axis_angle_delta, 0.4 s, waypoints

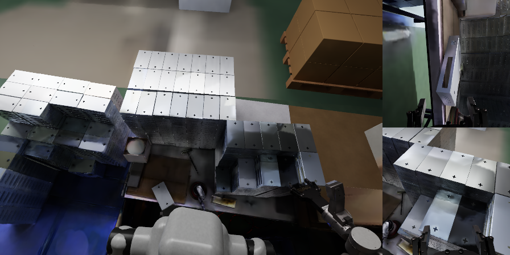R 257 -444 571, 76 29 -58, 37 -93 2, 70. L 98 180 33, 96 7 -26, 26 -2 97, 69. Camera 80 16 1359, 46 2 -89, 8 -100 2

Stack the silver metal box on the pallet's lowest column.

left position: 0.0 0.1 -1.0; rotation: -0.54 -0.61 0.58 3.5; gripper: 7.0
